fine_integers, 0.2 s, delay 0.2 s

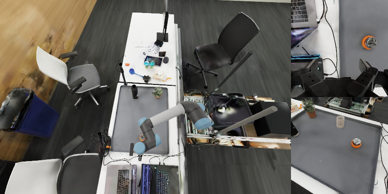R 563 466 262, 0 0 -100, 0 -100 0, 85. Camera 519 569 1502, 3 -45 -89, -100 -7 0
56323,46647,26186,31378,6,-72,8453

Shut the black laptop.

56272,47091,26841,31386,0,-80,8465
